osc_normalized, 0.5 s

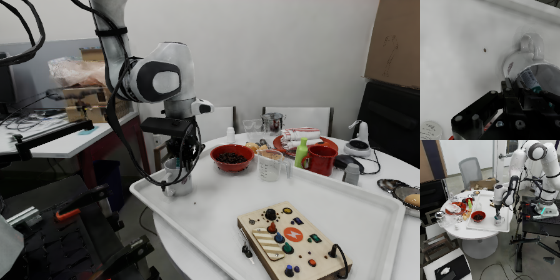R 443 102 96, 0 1 -100, -34 94 1, 5. Camera 136 -378 417, 59 71 -39, 75 -66 -6

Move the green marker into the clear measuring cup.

[-0.011, 0.004, 0.142, -0.013, -0.003, 0.006, 0.09]
